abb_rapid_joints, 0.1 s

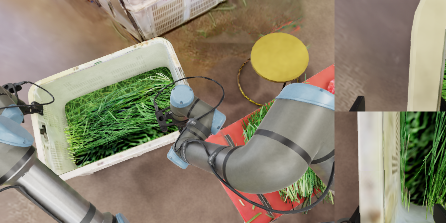R joints -41 -135 -102 -30 97 -55, 489 46 309, -5 14 -99, 97 24 -2, 88. L joints -52 -141 -85 -45 91 25, 625 692 311, -1 0 -100, 24 -97 0, 87. Camera 147 -21 1496, 33 9 -94, -10 -99 -13
T_ROB_R: MoveAbsJ [-41.2,-135.0,-102.2,-30.1,96.7,-55.0], vmax, fine, tool0;
T_ROB_R: g_MoveTo 87.6;
T_ROB_L: MoveAbsJ [-51.7,-141.1,-85.2,-44.9,91.3,24.6], vmax, fine, tool0;
T_ROB_L: g_MoveTo 87.2;

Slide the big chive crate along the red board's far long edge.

T_ROB_R: MoveAbsJ [-41.9,-134.5,-101.5,-30.8,96.5,-56.1], vmax, fine, tool0;
T_ROB_R: g_MoveTo 87.4;
T_ROB_L: MoveAbsJ [-51.7,-140.8,-86.1,-44.1,91.5,24.2], vmax, fine, tool0;
T_ROB_L: g_MoveTo 87.4;
